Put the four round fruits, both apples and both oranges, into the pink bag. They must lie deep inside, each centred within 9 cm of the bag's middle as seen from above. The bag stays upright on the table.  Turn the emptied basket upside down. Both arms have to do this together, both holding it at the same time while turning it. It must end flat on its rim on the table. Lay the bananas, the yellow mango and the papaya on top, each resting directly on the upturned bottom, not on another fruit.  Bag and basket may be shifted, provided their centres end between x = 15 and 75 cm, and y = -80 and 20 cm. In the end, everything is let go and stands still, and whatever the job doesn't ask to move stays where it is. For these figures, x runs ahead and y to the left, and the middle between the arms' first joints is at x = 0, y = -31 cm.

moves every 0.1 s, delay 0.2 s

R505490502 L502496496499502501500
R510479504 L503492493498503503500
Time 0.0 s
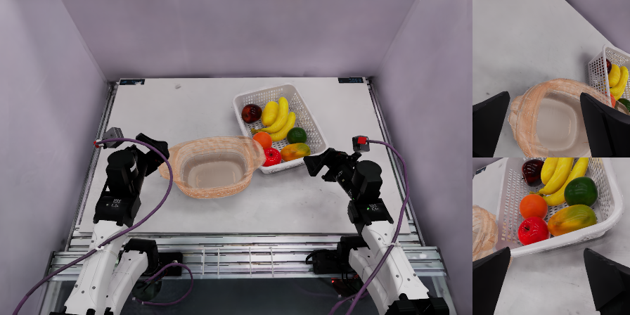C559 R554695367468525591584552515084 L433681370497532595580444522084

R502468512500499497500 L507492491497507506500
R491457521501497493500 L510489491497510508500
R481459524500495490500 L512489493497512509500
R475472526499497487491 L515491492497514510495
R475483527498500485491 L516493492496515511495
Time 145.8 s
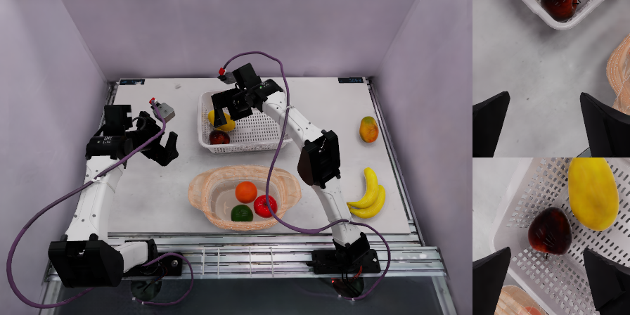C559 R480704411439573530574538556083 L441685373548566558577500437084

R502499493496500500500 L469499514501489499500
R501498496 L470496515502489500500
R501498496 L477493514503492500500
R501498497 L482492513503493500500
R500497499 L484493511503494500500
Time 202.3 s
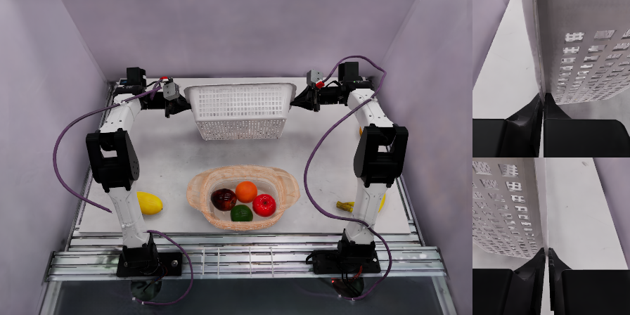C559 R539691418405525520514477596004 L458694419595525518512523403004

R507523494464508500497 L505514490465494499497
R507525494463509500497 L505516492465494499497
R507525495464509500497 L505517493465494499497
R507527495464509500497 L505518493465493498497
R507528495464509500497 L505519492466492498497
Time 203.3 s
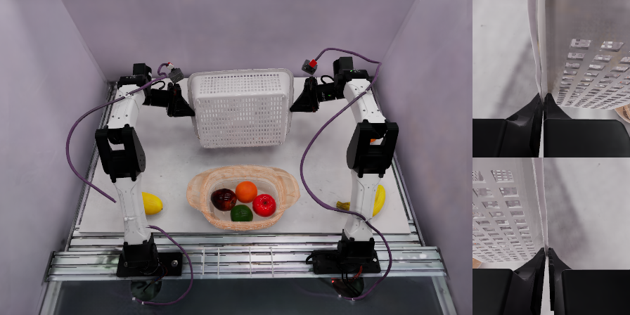C559 R540697416409538516532539586003 L458699416592538514530459414004

R506536494464511502497 L504527497468490498497
R506537495465512502497 L504529497468490498497
R505538495465512502496 L504530498468490497496
R505539496465512502496 L504531499469489497496
R505541497466512503496 L504532498469489497496
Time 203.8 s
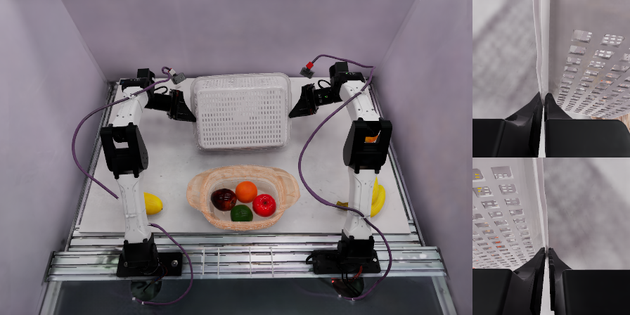C559 R540705416411543513541564565004 L458707415590542511539434436005

R505543497466512504496 L504533498469489497496
R505543498467513503496 L505535498470489496496
R505543499468513503496 L505536499470489495496
R505541499469513504496 L506534500472489494495
R505534497475510504496 L506525499478491494495
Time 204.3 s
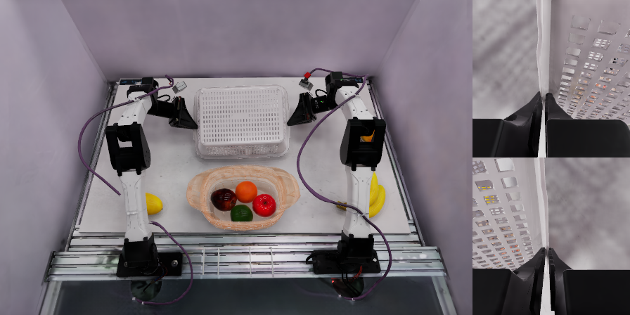C559 R540716415412547509547581534004 L458718415588547509547418466006

R505533496477509505496 L506522499481492495495
R505531495478508504496 L506520498482493495495
R504528495482506504496 L506517498485495495495
R504528495483505504496 L507518497486496494495
R504526495485505504496 L507516497488497494495
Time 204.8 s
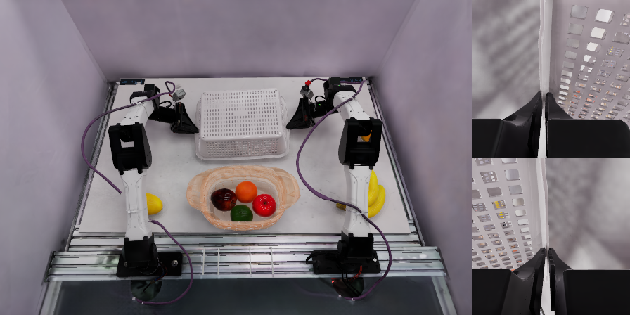C559 R540723416413548509549587511004 L458725416587548508548413490006

R504523496489504504496 L507514498492498495495
R504523496491503504496 L507514498494499495495
R504525495492502504496 L507515497496500495495
R504525493492501504496 L508515496496501495495
R504526493492501504496 L507516495496501495495
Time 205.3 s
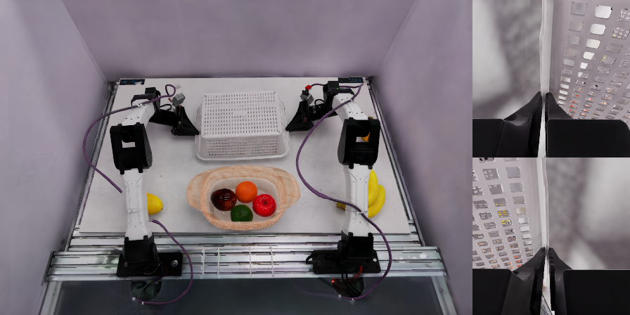C559 R540726417413548508549587502004 L457728417587548508548412499006

R504526492492501504496 L508517495496501495495
R504524492493501504496 L507515495497501495495
R504523492493501504496 L507513495497501495495
R504521492493501504496 L507511496497501495495
R504519493493501504496 L508509496497501495495
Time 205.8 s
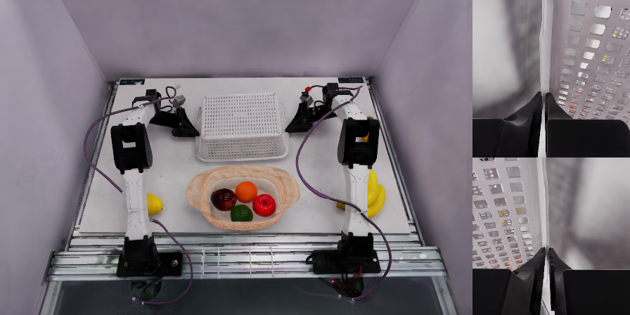C559 R540729417413548508549587501004 L457731416587548508548412500006

R504519492493500504514 L507509496496501495514
R504518492493500504507 L507508496496501495506
R504516492493500504505 L507507496497501495505
R504508494495500503500 L505502497500502496500
R503500496497500502500 L504501498502502498500
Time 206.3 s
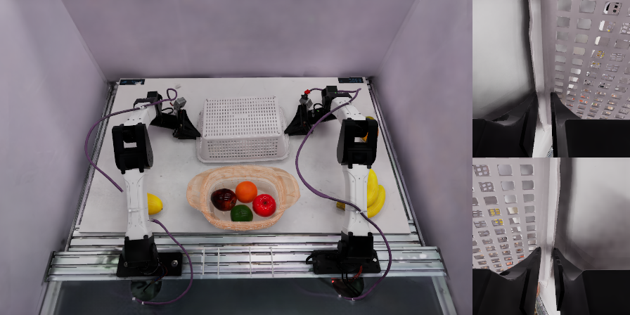C559 R540733416412548507548588499013 L458733416588547507547412504014

R502499497 L503501499
R502499499 L502501499
hold
hold
R500499502
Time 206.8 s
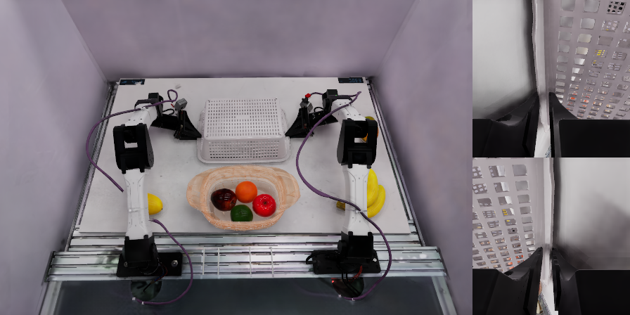C559 R541734415411546506545589495011 L459733416589545506545411504012

R500499502
R500499502
R500499502
hold
R502498501 L498500500
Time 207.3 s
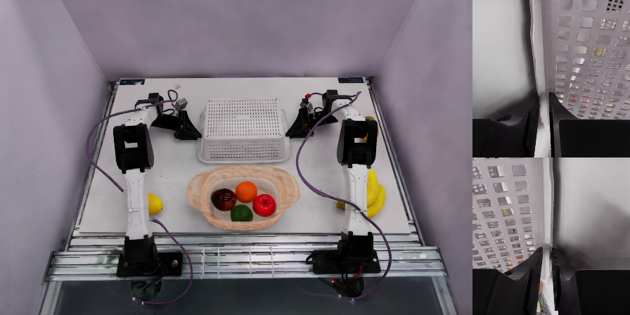C559 R541734415411546505545589495011 L459733415590544506544410502012

R504497501 L496499500
R509496501 L490498500
R515496501 L484497500
R523495500500501500505 L476494501499499501504
R528494498499501500505 L469491502
R531486497499501500508 L465482502499498501508
R530478497 L461474502499497502505
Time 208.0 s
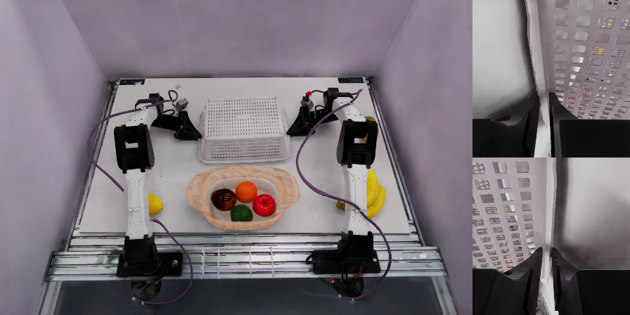C559 R543732416411546505546589498013 L459733415590543504543410500014

R521477497500500500500 L467469500500496503505
R514478497501501499500 L475468495499495505500
R514483494503503495506 L480472485498490510506
R521483495506507490506 L479466481500486516505
R532476499511510484509 L474461482505481522508
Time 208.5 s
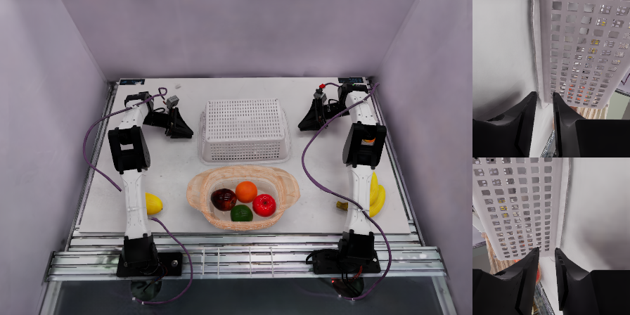C559 R552725417411545509546589499020 L452729414590543504542410504022

R540468509518513478506 L468460493511478526505
R548469514520515475510 L464471494510476528508
R549478512518516474506 L462482493507474528505
R549487511516516474510 L461489490504473528508
R550491509515516474506 L461489488503473528505
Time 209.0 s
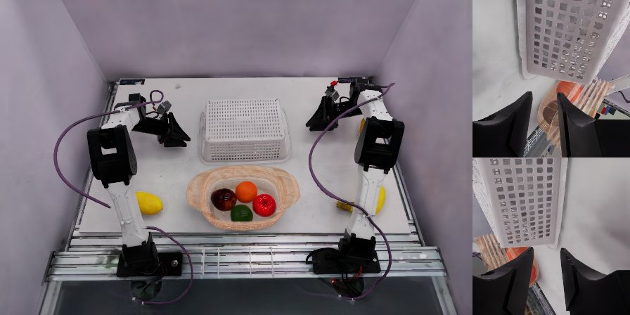C559 R561718414420556521557582502033 L449718400580558516556419514032

R550490509515516474510 L460486487504472529508
R551486509516517474506 L460484487504472529505
R553484510517517474510 L460485484504471529509
R553483509518517474506 L461486483503471528506
R554483510518517474510 L460488482503471528508
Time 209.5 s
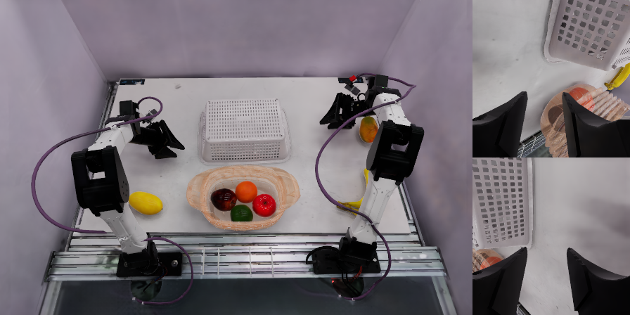C559 R575715414439569540576565503047 L443715388556576532571436528044

R554483510518518474506 L462488481503471528505
R555482512519518473510 L461487481503471528508
R556481512519518473506 L461487479502470528506
R557479512520518473510 L459486477502469528508
R559477512520519473506 L459488473501469528505
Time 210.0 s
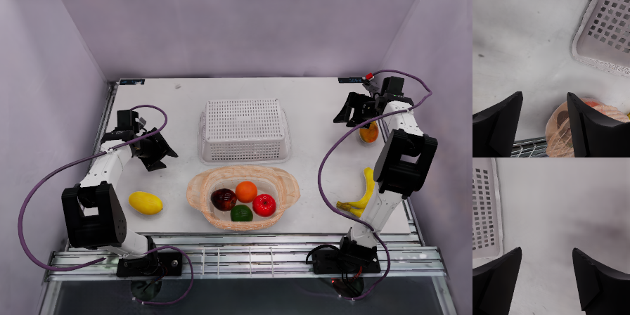C559 R589712413464573558589545499060 L437711378526586543577455545055

R559477510520518473510 L458488470501468528508
R560475510521518473506 L457488469501468528506
R560475510522518472509 L456487468501467528509
R561475510522518472506 L455487467501467528505
R558481509520516475506 L454487466502467528508
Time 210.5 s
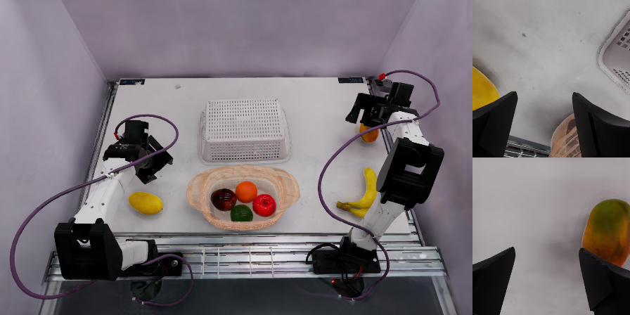C559 R603711414490569572597524491074 L432708367494589545574474562067

R556485509518514479500 L454486464502467529505
R543485508515511484500 L459488474503473524500
R532483507512509487500 L460487476504475523505
R523484506509508490500 L461487478505476522505
R518487503507507492500 L462486477505477523500
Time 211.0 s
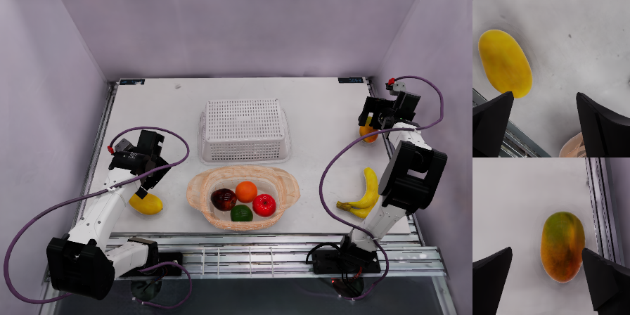C559 R616711415509559580598508483080 L426707356465585538562491578076

R516489501506507493500 L467486483505481520500
R515490501505506494500 L468489486506484517500
R513490501505506494500 L469491489506487515500
R511487502505505495500 L472493490506489514500
R508488502504503496500 L474491492506490514500
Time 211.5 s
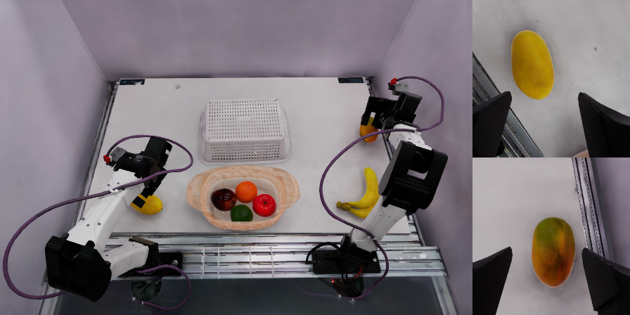C559 R619711416514556582598505480080 L421708349449581530550499587080

R505489501503502498500 L475491494506491513500
R502492501 L475492494506491513500
R500497500 L475492494506492513500
L477489497507493512500
R498502500 L478487499507494512500
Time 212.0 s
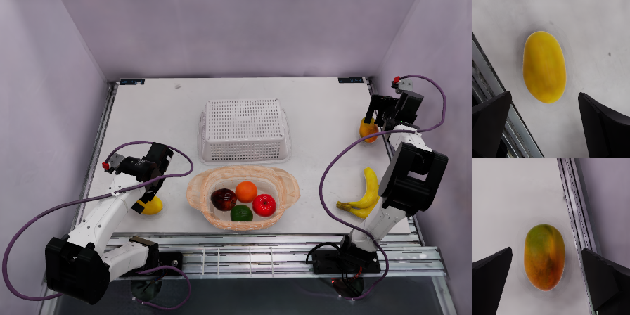C559 R622707417519552583597501477080 L419710346445579527546501589080

R499502500 L479486501507494511500
R498502500 L479487501506494511500
R498502500 L480487501505494511500
R499502500 L480487501505495511500
R499502500 L481487501505495511500
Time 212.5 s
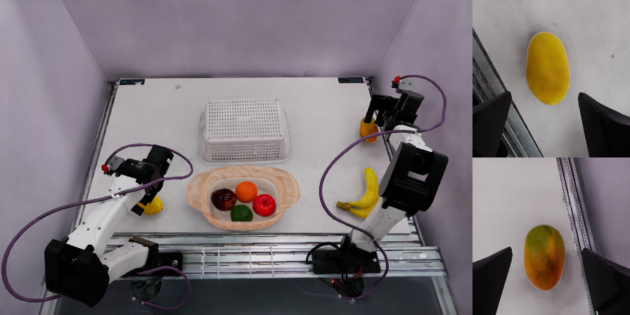C559 R622707417520552583597501477080 L418710345444578527544501590080

R499502500 L484488503505497509500
L487490503504498508500
L491493503503499506500
L494496502502499504500
L497497502
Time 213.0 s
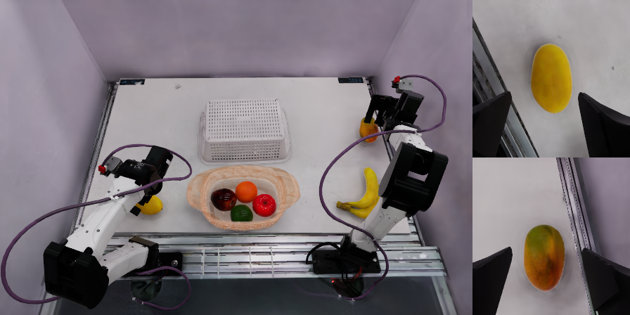C559 R622707417520552583597501477080 L415708345438573528542501591080

hold
hold
hold
hold
hold
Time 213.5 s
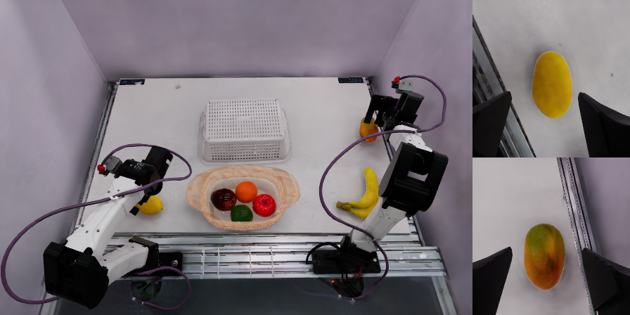C559 R622707416519552583597501477080 L413707345435570529541501591080

R497511500500499500500
R495523499500498500500
R493537498500497500500
R492550497500496500500
R493552499500496500500
R494546502502496500500
R496533505503496499500
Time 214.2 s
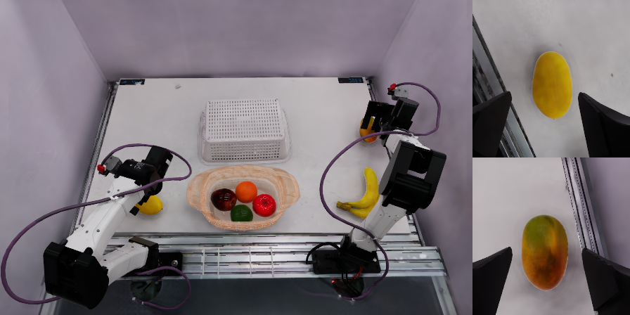C559 R621717415519554582597502477080 L413707345435570529541501591080

R497525505504497498500
R497519505504497498500
R497516504503497498500
R497513503502497498500
R497510502502497499500
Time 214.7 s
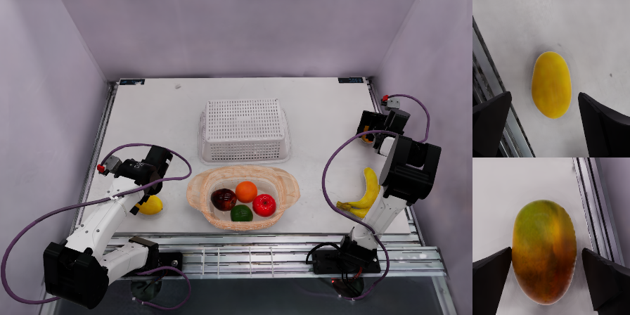C559 R621728415518554582597502478080 L413707346435570529541500591080

R496510501501497499500
R496511500
R495512499500498499460
R495511499500498499460
R495510499500498499460
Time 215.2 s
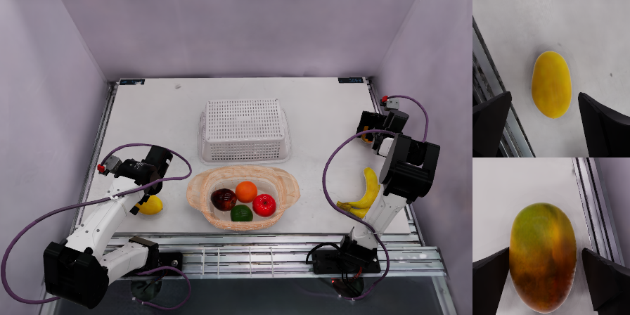C559 R621729416518552583598502478075 L413707346435571529541500591080

R495511498500498499460
R495511498500498499460
R495510498499498500460
R497501501
R498492503498498501490
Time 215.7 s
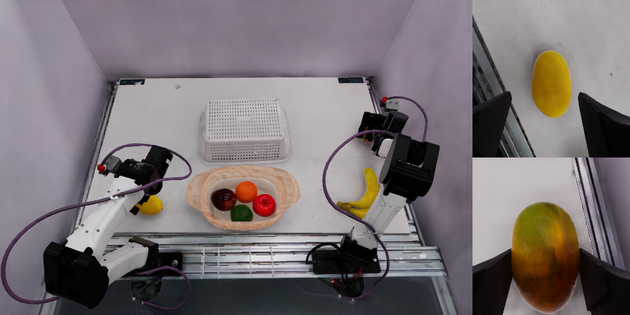C559 R621729417518550584598501478068 L414707345435571529541500591080

R497485503497498501490
R498478503498498501490
R497475501
R496471500
R497472500
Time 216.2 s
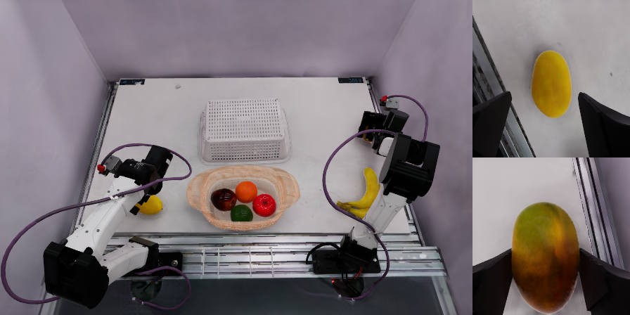C559 R621729417517552583598501479068 L414707345435571529541500591080

R498472502
R499473504503499499490
R499475505503499499490
R500474506504499499490
R500473506504499498490
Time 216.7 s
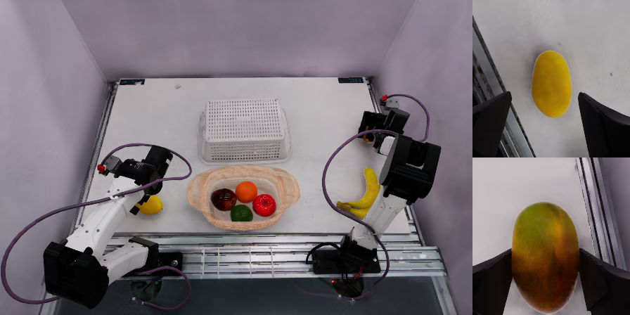C559 R620729415516555582598502479068 L414707345435571529541500591080

R500474507504499498490
R500481505503499499490
R499493502
R499505499
R499509497
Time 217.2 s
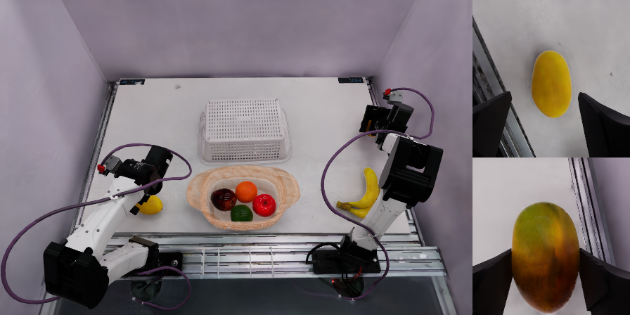C559 R621720418517551584598501480068 L414707345435571529541500591080

R500507498
R500506499
R500506499
R500506499
R500505499
R500505499
R500505499
R500505499
R500505499
R500505499
R500504499
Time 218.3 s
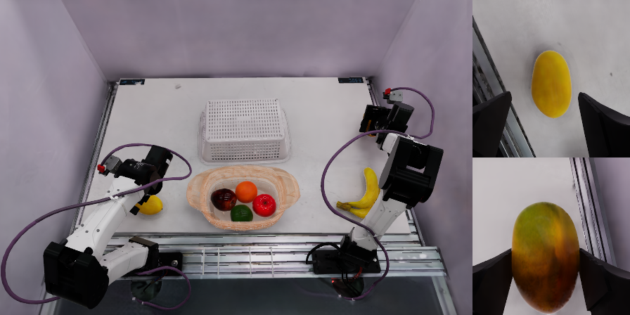C559 R620720417516552584598502480068 L414707345435571529541500591080

R500502499
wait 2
R500490502
R500479504
R489462505500499500490
R478444507501497499490
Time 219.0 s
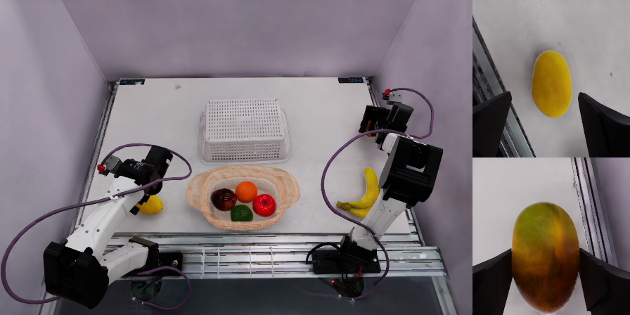C559 R620722417516553583598502480068 L414707345435571529541500591080

R466439507503496499490
R461440505504496499490
R461450502503497500490
R474466500
R474471499501501501490
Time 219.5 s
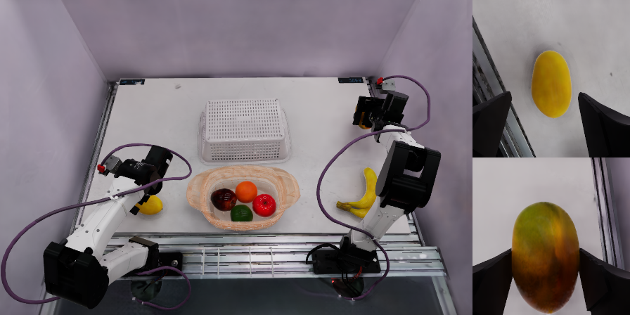C559 R609710419509553584599502489068 L414707345435571529541500591080

R471470500501501501490
R464465501502500501490
R471464501504501500490
R472464502505501500490
R472466502504502501490
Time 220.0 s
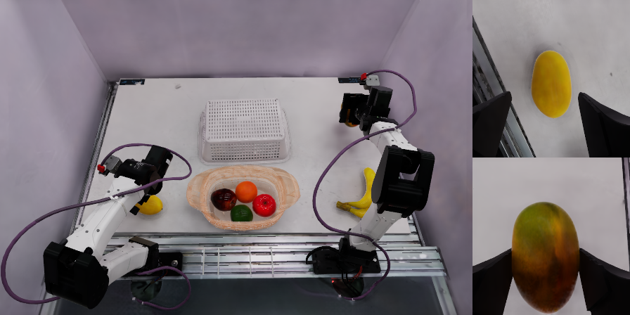C559 R594706419503556583600502495068 L414707345435571529541500591080

R465468503504501501490
R472469503504501501490
R471468503504501501490
R472466504504502501490
R465464505505501501490
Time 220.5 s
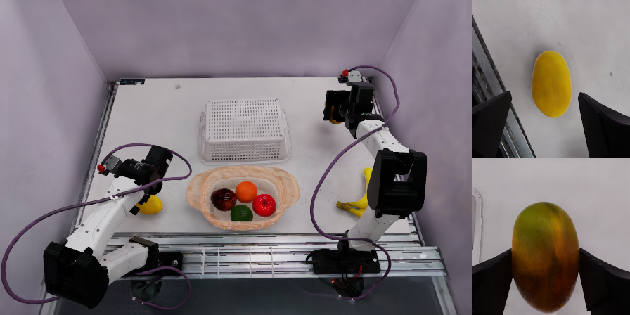C559 R580703420498556583600502500068 L414707346435571529541500591080

R472467504505501501490
R472469503504501501490
R472470503504502502490
R465468505504501502490
R472472504504501502490
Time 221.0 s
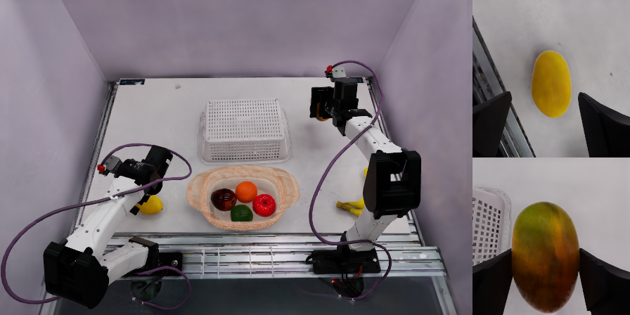C559 R567699422494555583600502505068 L414707346435571529541500591080

R472476504502502501490
R473480504501502501490
R465480505501501501490
R472485504
R472487503500502501490
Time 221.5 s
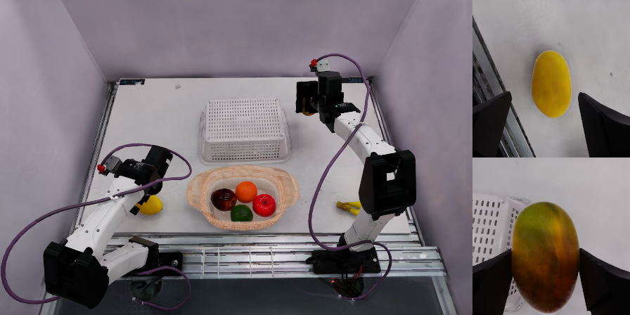C559 R552693423490553584599503511068 L414707346435571529541500591080

R472487504499502501490
R465484506500501501490
R472485505
R473486503500502502490
R473486503500502501490
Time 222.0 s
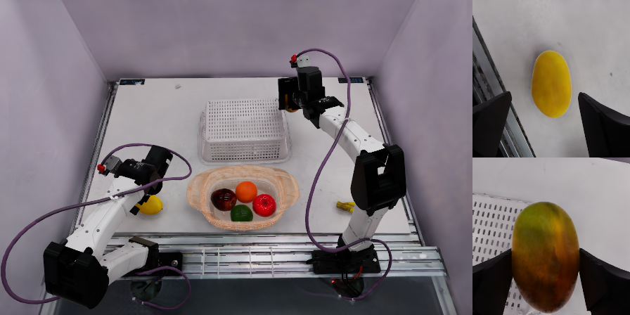C559 R537690424484553583599503516068 L414707346435571529541500591080

R465483505500501501490
R472485504
R471486503500501501490
R473487503500502501490
R466484505500501501490
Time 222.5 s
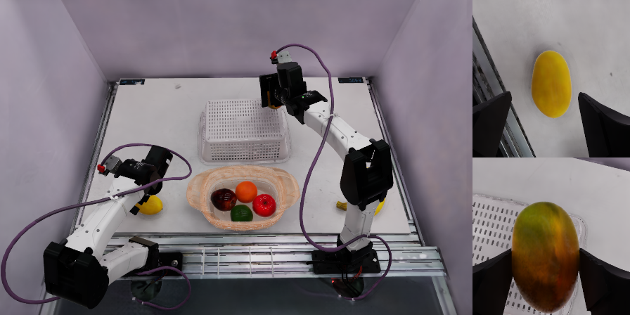C559 R523687425479553582598504522068 L414707346435571529541500591080

R473486503
R472487502499501501490
R475488501499502501490
R472486503
R473488501500502501490
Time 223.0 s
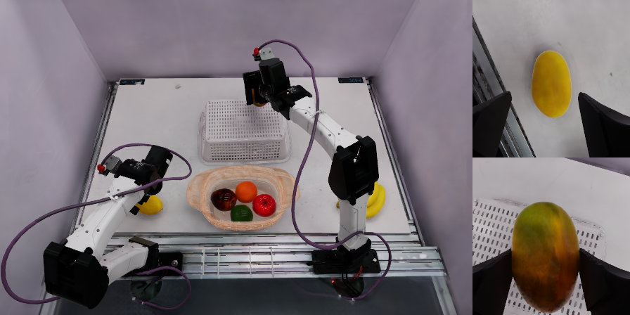C559 R509684427475553581596505526068 L414707346435571529541500591080

R485491500
R491492500499503500490
R495490502499504500490
R492488503500503501490
R491490501
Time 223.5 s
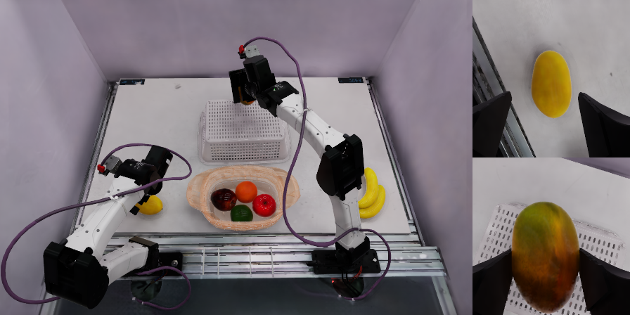C559 R499683428473553580596505529068 L414707346435571529541500591080

R492492499
R494492500500503501490
R494491500500503501490
R495491500500503501490
R496490501501503501490
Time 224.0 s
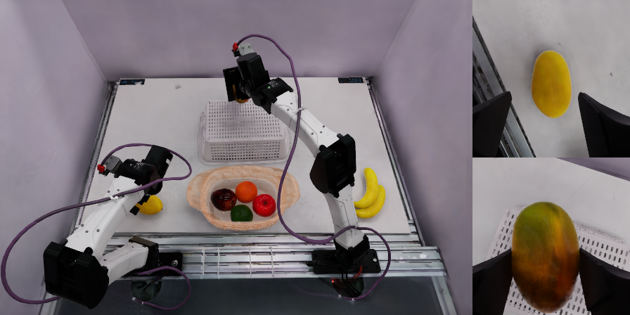C559 R495682428471553580595505531068 L414707346435571529541500591080

R499491500501504500490
R502492500501504500490
R503492500501504500490
R504492501501504501490
R504491501501504501490
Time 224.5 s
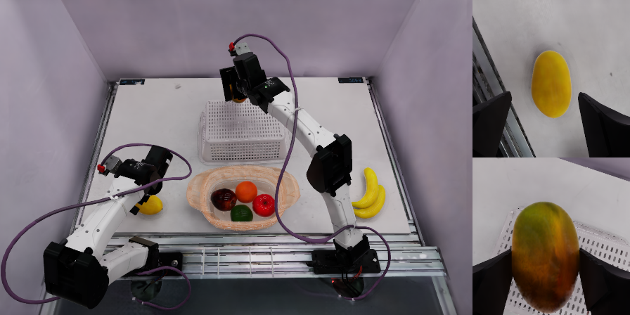C559 R493681428471553579595505531068 L414707346436571529541500591080

R503492501501504501490
R502493501
R501498500
hold
R500503499
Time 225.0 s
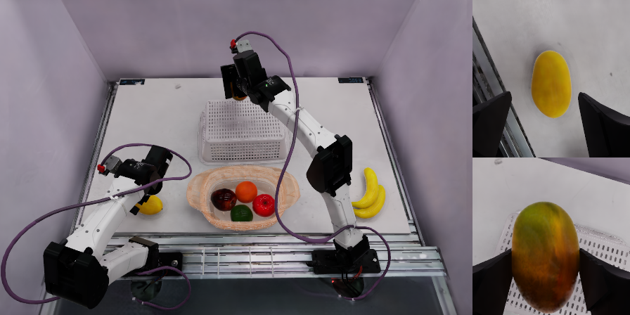C559 R493679429473552581596506528068 L414707346436571529541500591080

R499503499
R499503500
R499503500
R500502500
hold
hold
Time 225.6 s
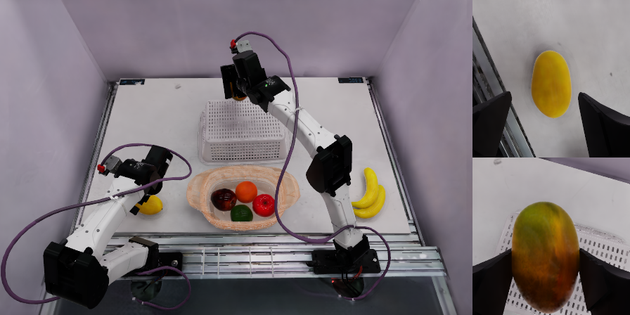C559 R493679429474552581596506527068 L414707346436571529541500591080

hold
R501512499
R501524498
R501535497
R501523498503499502490
R498495502508499506490
R496478505511499508490
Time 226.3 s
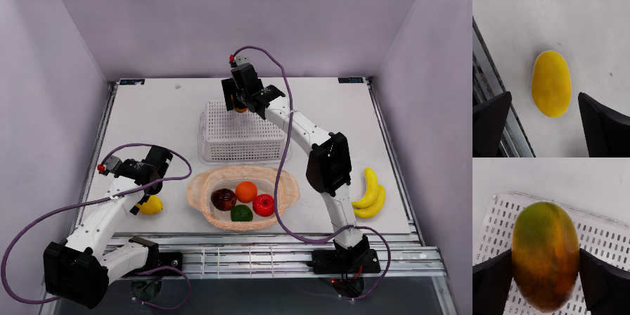C559 R495697427477561576596502527068 L414707346436571529541500591080

R496476505511499508490
R497483503509499506490
R497482503508499505490
R498484502506499505490
R498488501505499504490
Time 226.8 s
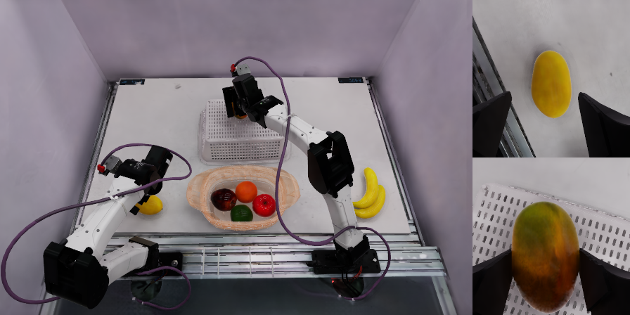C559 R495702427476558578596504527068 L414707346436571529541500591080

R499490501504499503490
R500492500504499503490
R500495500503499502490
R500497500503499502490
R500497500
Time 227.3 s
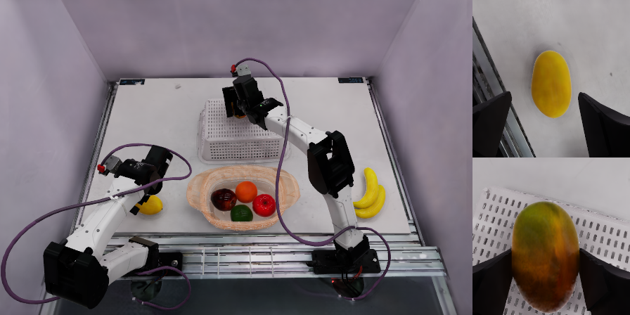C559 R494702428475555580596505527068 L414707346436571529541500591080

R499497500
R500497499501499501514
R500497499501499501512
R500497499501499501511
R500497499
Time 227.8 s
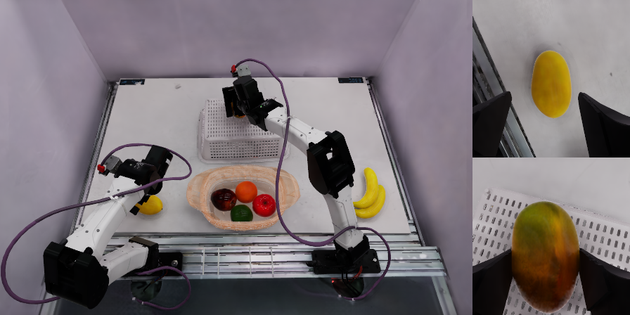C559 R494702428474553581596505527073 L414707346436571529541500591080

R500496499
R500495499
R499493500
R499491501
R499490501
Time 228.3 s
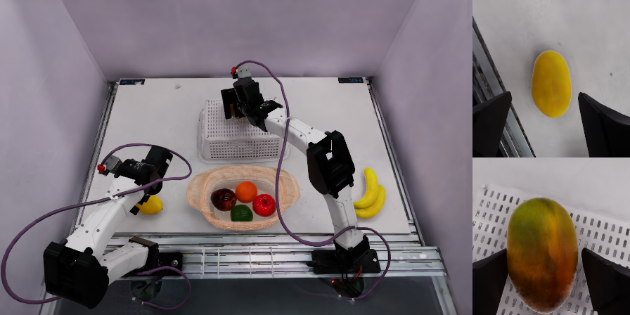C559 R494704428475554580596505527079 L414707346436571529541500591080

R500490501
R500491500
R501492500
R501493501
R501496501
